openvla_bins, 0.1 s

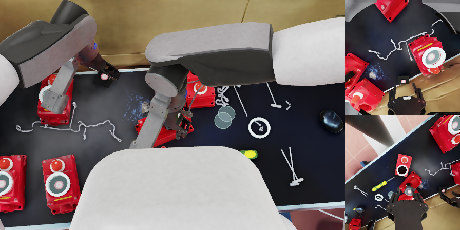R -8 30 927, -1 40 92, -88 -45 18, 41. L -177 -110 1067, 8 21 97, -90 -41 17, 61. Camera 991, 0 -39 -92

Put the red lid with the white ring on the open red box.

126 134 132 130 128 124 238 128 128 128 128 128 128 214
